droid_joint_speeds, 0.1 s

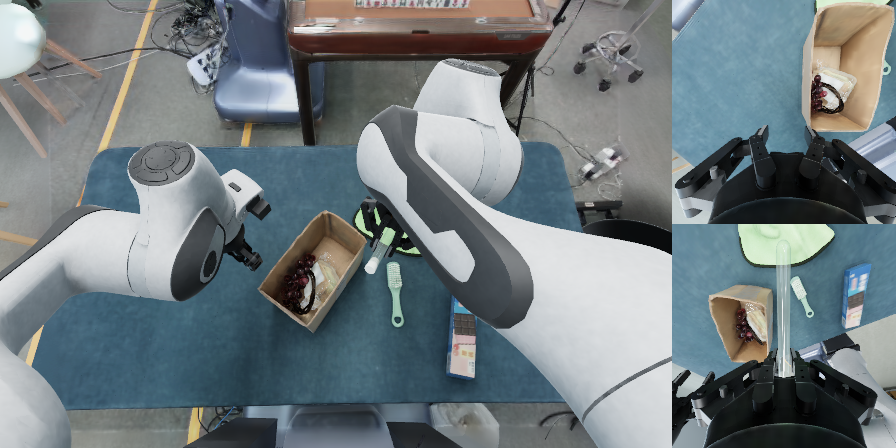R joints 17 3 -5 -116 16 99 -11, 454 -93 278, -37 20 -91, -47 -88 0, 19. L joints 3 -12 -12 -142 -3 130 -15, 447 187 230, 0 1 -100, -59 -81 0, 58. Camera 251 -8 869, 38 1 -92, 3 -100 0

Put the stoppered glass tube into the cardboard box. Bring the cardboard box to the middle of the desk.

[0.05, 0.02, 0.06, 0.04, 0.13, -0.03, 0.10, 1.00, 0.04, -0.16, 0.10, -0.08, -0.02, -0.07, 0.16, 0.20]
